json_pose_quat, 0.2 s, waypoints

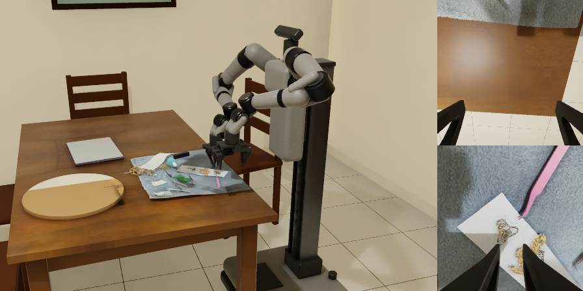R 289 -57 52, 2 2 -100, 97 25 2, 22. L 313 181 144, 2 0 -100, -100 -1 -2, 89. Camera 916 1697 819, -32 -88 -34, -94 34 0
{"right": {"position": [0.289, -0.057, 0.052], "rotation": [0.002, 0.612, 0.791, 0.011], "gripper": 0.022}, "left": {"position": [0.313, 0.181, 0.144], "rotation": [0.008, -0.709, 0.705, -0.008], "gripper": 0.089}}

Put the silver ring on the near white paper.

{"right": {"position": [0.325, -0.058, 0.071], "rotation": [-0.010, 0.666, 0.744, 0.046], "gripper": 0.013}}
